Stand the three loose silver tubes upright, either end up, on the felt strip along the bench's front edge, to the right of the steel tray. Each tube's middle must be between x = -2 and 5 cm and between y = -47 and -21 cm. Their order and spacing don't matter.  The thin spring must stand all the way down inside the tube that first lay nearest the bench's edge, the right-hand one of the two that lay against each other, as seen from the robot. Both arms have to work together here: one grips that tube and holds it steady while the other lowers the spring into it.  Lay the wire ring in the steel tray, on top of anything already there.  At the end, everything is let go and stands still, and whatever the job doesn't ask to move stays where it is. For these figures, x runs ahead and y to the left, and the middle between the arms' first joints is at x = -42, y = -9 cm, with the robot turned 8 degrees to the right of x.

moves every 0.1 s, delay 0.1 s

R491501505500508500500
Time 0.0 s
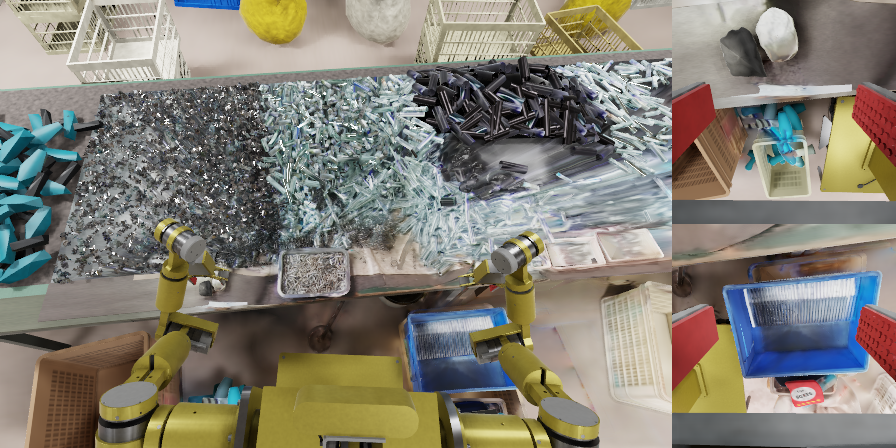C562 R616781341500600500600500498085e625752296 L401783346500600496600500499084e390752303

R482501511501515500500
R465505520501528500500
R451507527501540500500
R446508528500541501500
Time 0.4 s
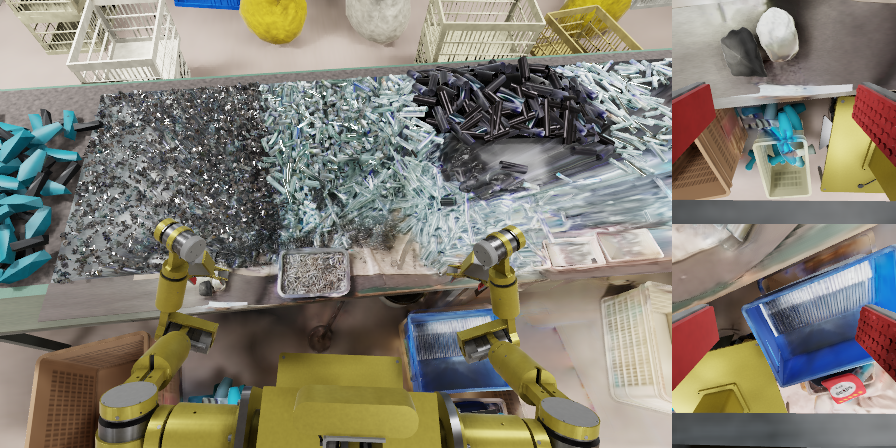C562 R606784347501600500593499463085e615751299 L401783346499600496600500498084e389752303

R446510529500541501500e460488509
R446511529501541500460e465486508
R449512529501541500460
R448514528500541501463
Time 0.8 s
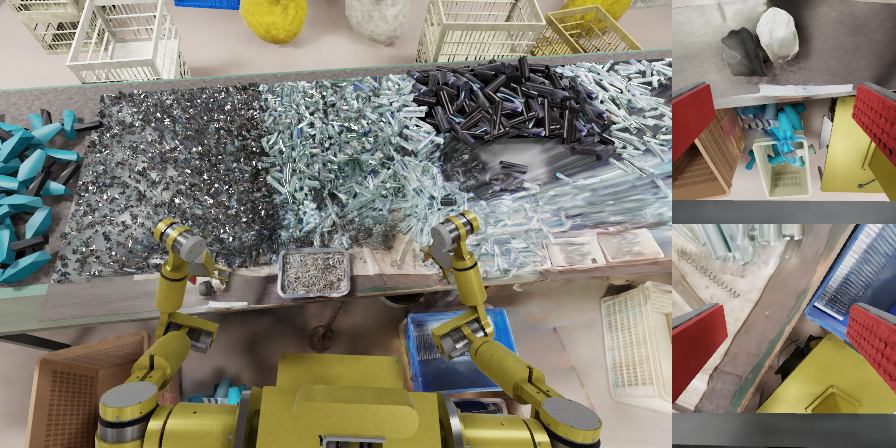C562 R583789360501600499549499413067e596746303 L401783346499600496600500499084e389752303

R447515528500541501483
R450516527500540500500e485474514
R452517527500538500505e499469520
R474516519501524499500
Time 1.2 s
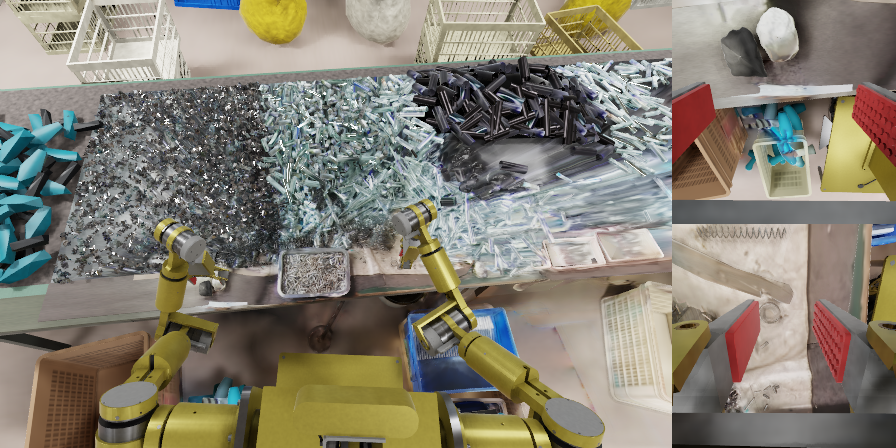C562 R560797372499600499486499401037e584737307 L401783346499600496600500499084e389752303

R493513509501510499500
R498509504501504500500
R502505502e516501505
R501502502e516500506
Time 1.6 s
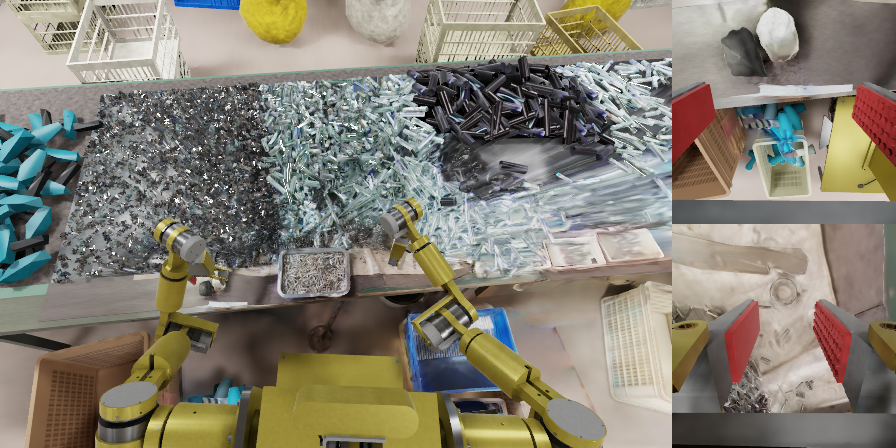C562 R555803375500600499470499405038e584733309 L401783346499600496600500499084e389752303

R504499503
R501498503
R500498503
R500498502
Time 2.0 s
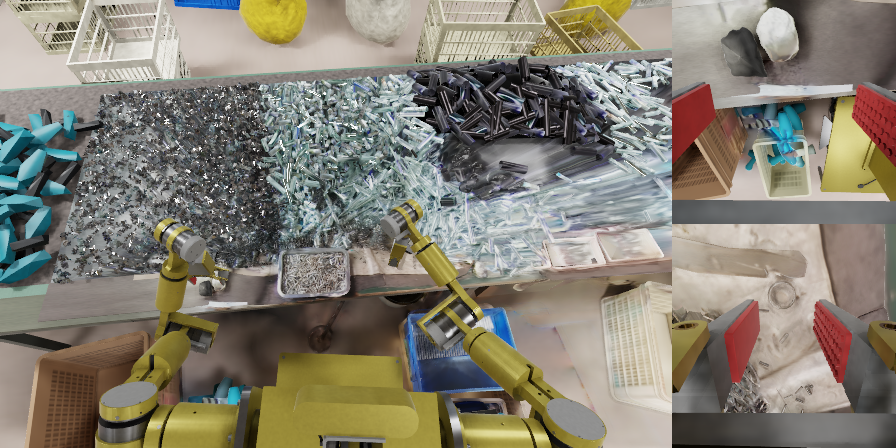C562 R556804375501600499470499405038e587733311 L401783346499600496600500499084e389752303

R500499502
hold
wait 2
R503504500
R505509500
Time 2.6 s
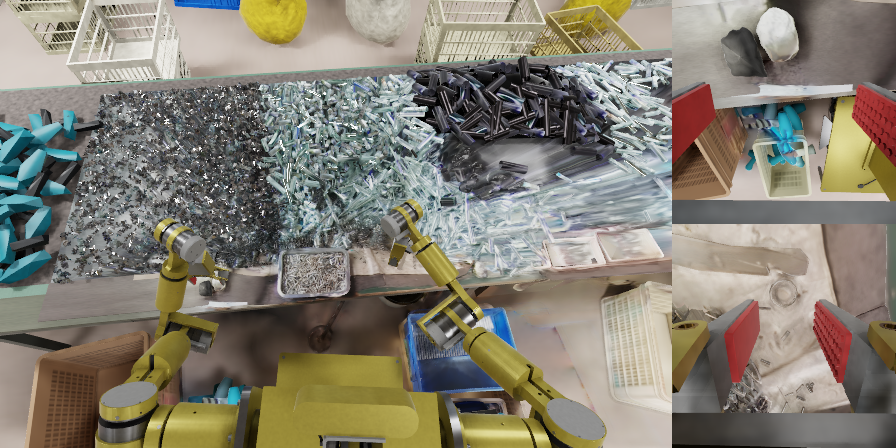C562 R556803376500600499470500405038e588733311 L401783346499600496600500499084e389752303

R506515500500501501500
R506519500e519505503
R504516499e519500505
R503511500
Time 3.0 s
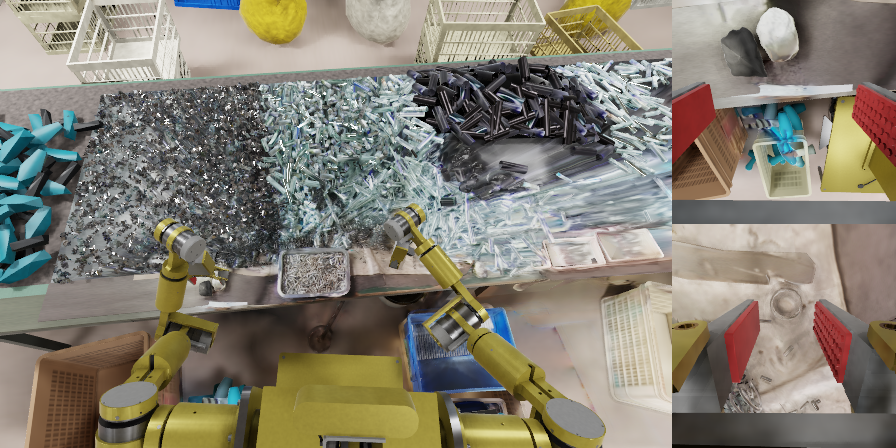C562 R558810376499600500469500405038e592736310 L401783346499600496600500499084e389752303

R501507501
R500503500
R500501500500500500484e509494506
R500501500500500500484e511493507
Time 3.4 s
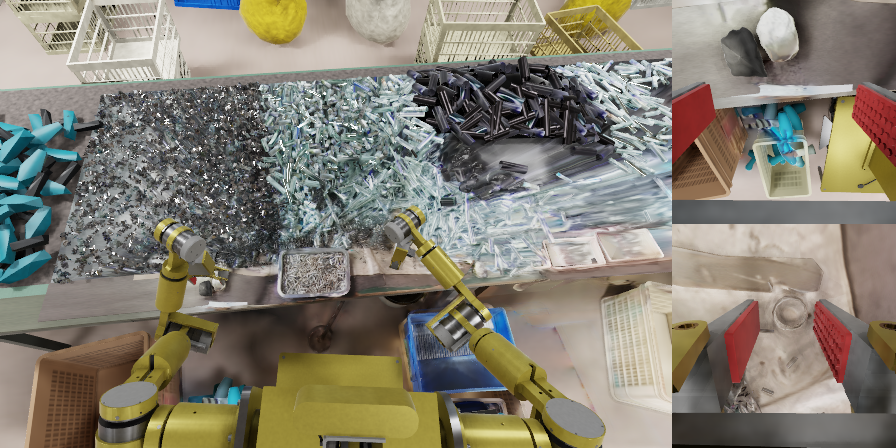C562 R558812376499600500469499405035e594736311 L401783346499600496600500499084e389752303

R503500501500499499489
hold
hold
hold
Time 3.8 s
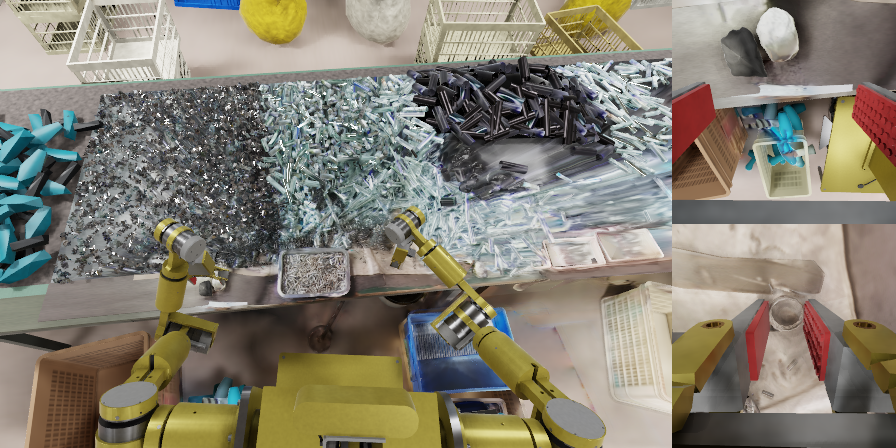C562 R559812376500600500469500405024e597735312 L401783346499600496600500499084e389752303

hold
hold
hold
hold
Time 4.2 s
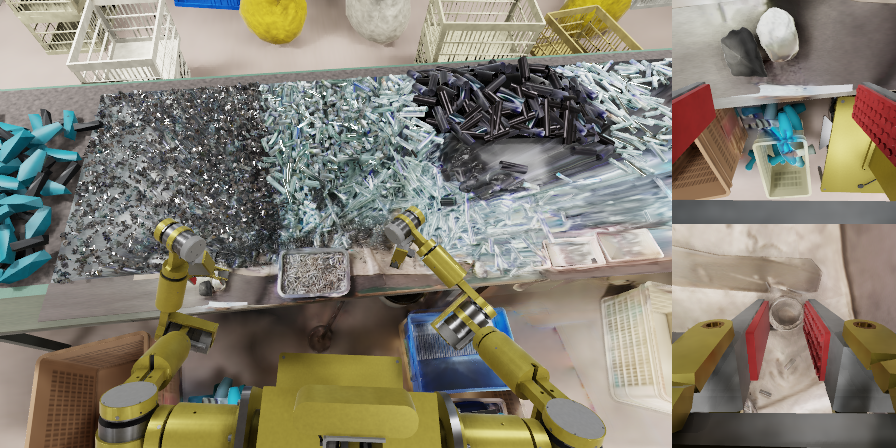C562 R558812376500600500469500405024e597734312 L401783346499600496600500499084e389752303

R499492499
R498485497
R493474495500498500500
R490466493500495500500e503485508
R480475494500481498500e497479511
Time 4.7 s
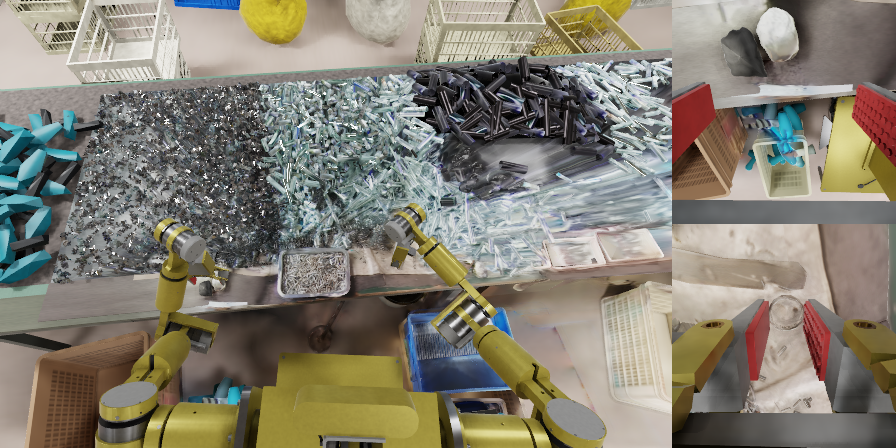C562 R557804374500600499472499404024e596732313 L401783346499600496600500499084e389752303

R474485495500468496500
R469492495501462496500
R466497495501458496500
R465498495502457496500
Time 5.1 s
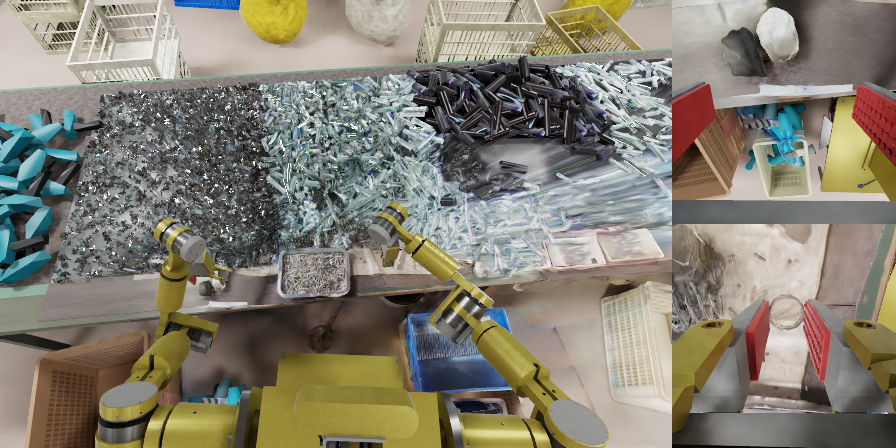C562 R545799372505600501522499402024e590724316 L401783346499600496600500499084e389752303

R465497495503457496500
R465499494503457496500
R465499494504457497500
R465498495504457498500
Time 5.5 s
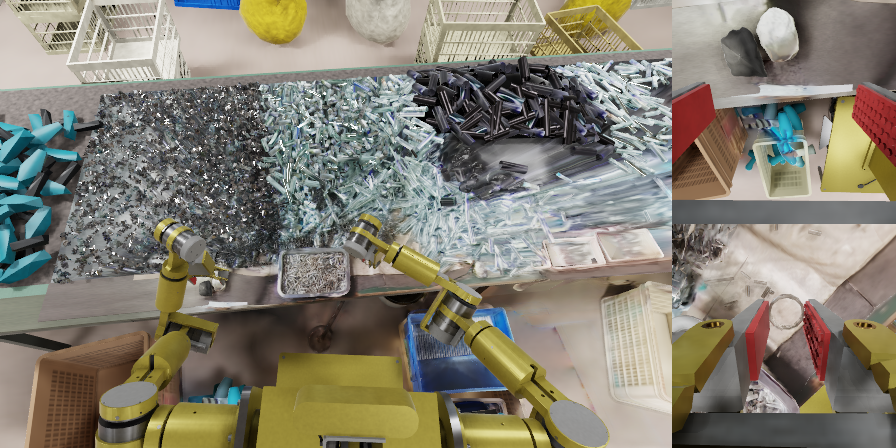C562 R530798371508599510578500438024e582720316 L401783346499600496600500499084e389752303

R464499494504457498500e490503495
R464498494505457499500e494508495
R464499494505457500500
R467500494504459501500
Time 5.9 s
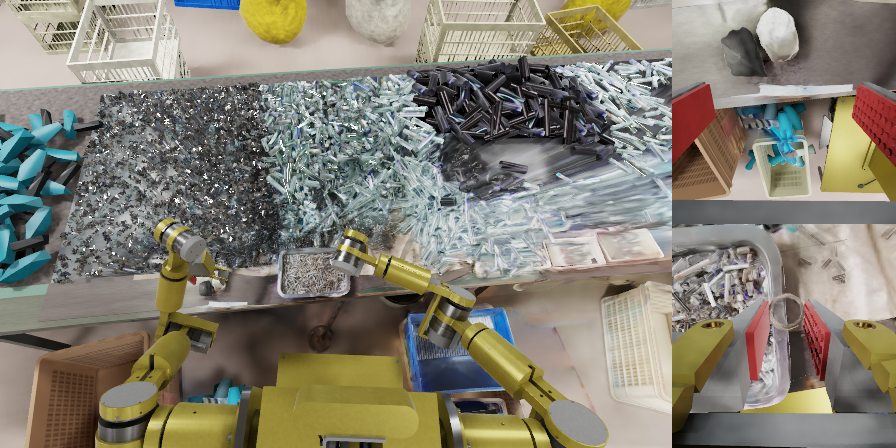C562 R514797369500598519600500502024e578721314 L401783346499600496600500499084e389752303

R468500494504461502500
R477506496503472501500e497515493
R485511498502482501500e495517491
R491515496500491501500
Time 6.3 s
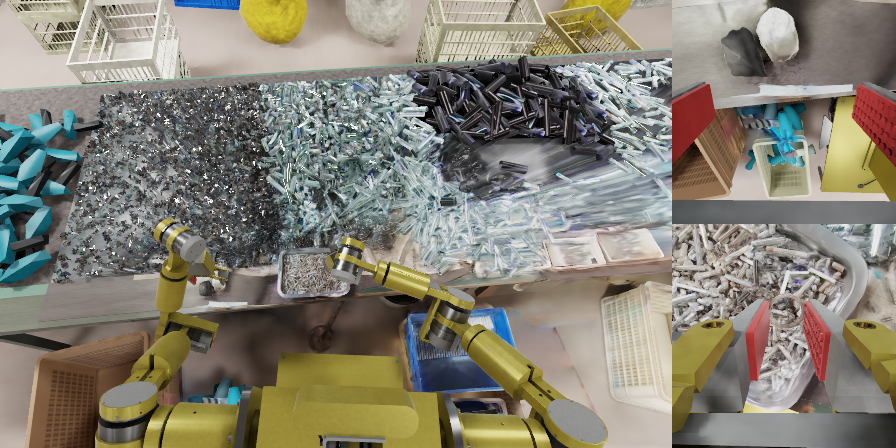C562 R502798368487597522586500552024e579724313 L401783346499600496600500499084e389752303

R498516498
R500512500
R500507500
R500503500
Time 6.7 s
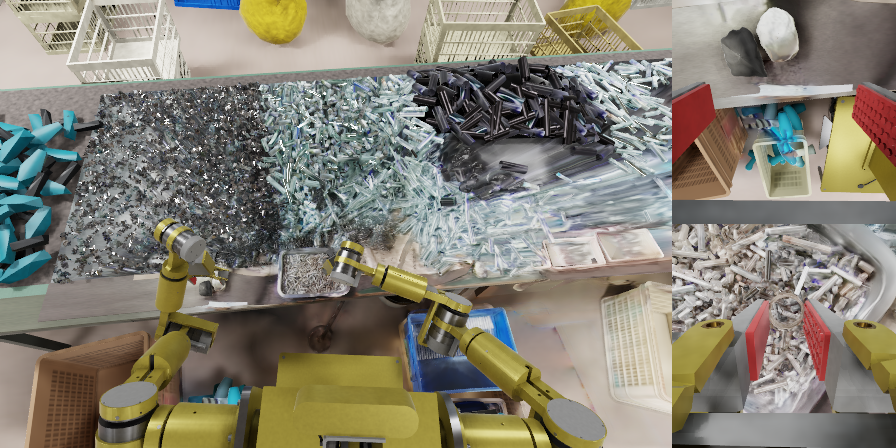C562 R500804367486597521583500555024e578727312 L401783346499600496600500499084e389752303

hold
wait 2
R500500500500500500507
R500500500500500500507
R501494499500500500505
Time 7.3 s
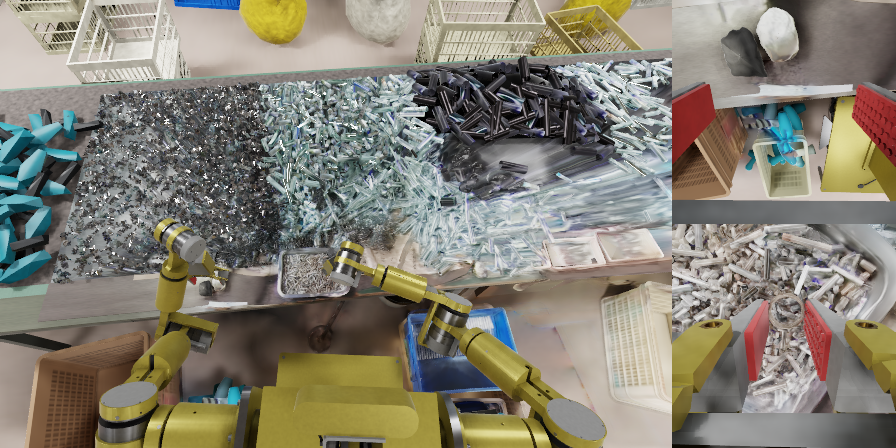C562 R500804367486597521583500555026e578727312 L401783346499600496600500499084e389752303

R502489497
R505481496501501500500e503507498
R509473495501502501500e504509497
R524480494502512503500
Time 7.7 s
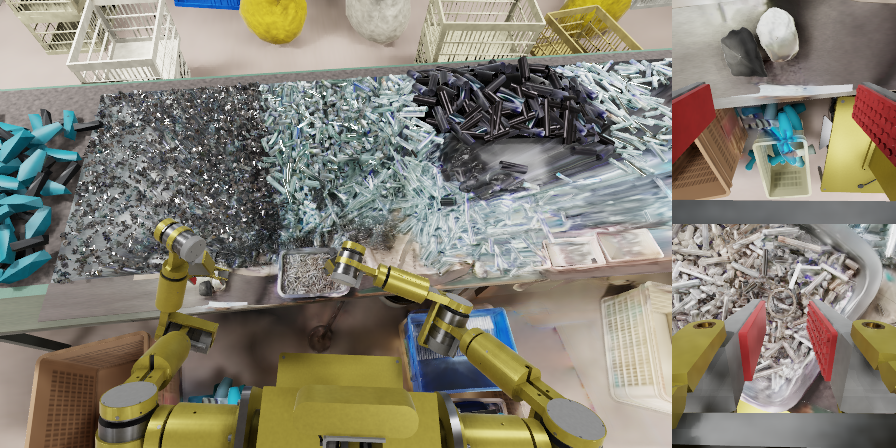C562 R502798366487597522583499555028e580729311 L401783346499600496600500499084e389752303

R542489496504521503500
R553497495506524502500
R557500496507526503500e528543478
R557503495508525502500e522543472
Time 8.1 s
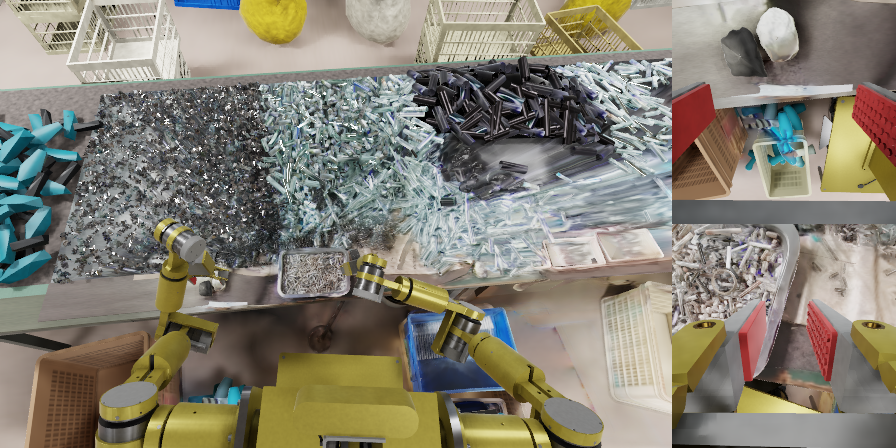C562 R521793364492594533597500525028e591740308 L401783346499600496600500499084e389752303

R557504493508525502500
R557504494509524501500
R559505495509523499500e514531470
R559506494509521498500e511531465
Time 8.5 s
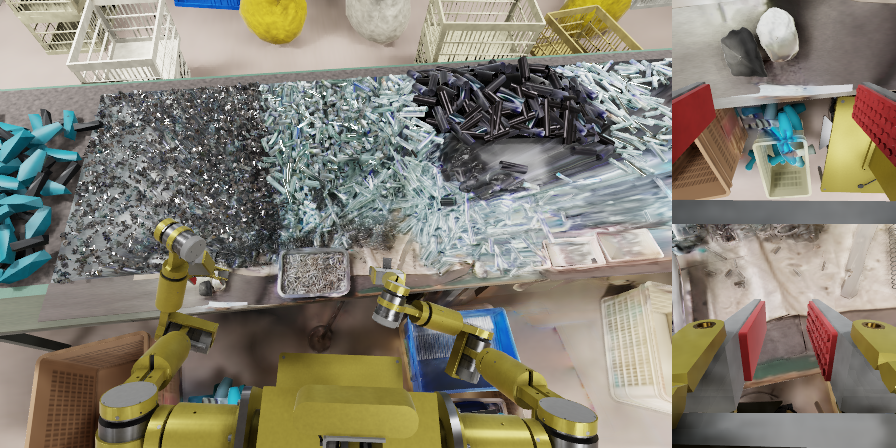C562 R546793361506588547599500486028e601755297 L401783346499600496600500499084e389752303

R556507493510521498500
R557507494510520497500
R558508494510518496500e514521468
R558509495509516495500e514521464
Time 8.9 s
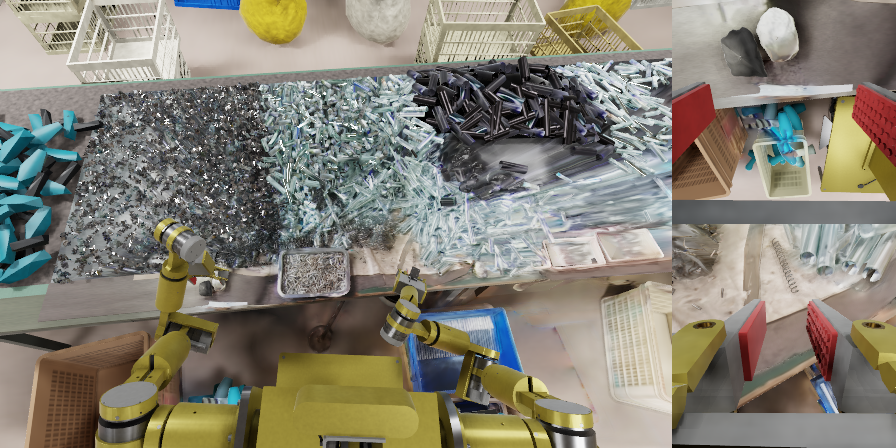C562 R572795358527579555590501456028e607765285 L401783346499600496600500499084e389752303

R555512493508513495500
R537512498505508496500
R520514501502503498500e502510478
R509510502e493511476
